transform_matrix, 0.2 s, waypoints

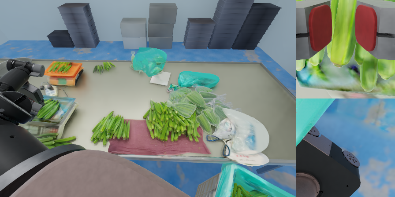R 143 -562 67, 0 0 -100, -79 -61 0, 106. L 159 1018 153, -7 43 -90, 13 -89 -44, 22. Base. Head 30 48. Camera 66 41 862, 57 34 -74, 51 -86 -1
right matrix: 0.609 -0.793 0.003 0.143 -0.793 -0.609 0.002 -0.562 0.000 -0.004 -1.000 0.067; gripper: 0.106
left matrix: 0.989 0.130 -0.071 0.159 0.148 -0.889 0.434 1.018 -0.006 -0.439 -0.898 0.153; gripper: 0.022
base: 0.000 0.000 0.000
head: 0.524 0.838

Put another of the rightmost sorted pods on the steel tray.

right matrix: 0.609 -0.793 0.002 0.143 -0.793 -0.609 0.002 -0.562 -0.001 -0.003 -1.000 0.066
left matrix: 0.989 0.131 -0.067 0.162 0.147 -0.890 0.432 1.016 -0.003 -0.437 -0.900 0.156; gripper: 0.035
head: 0.522 0.837
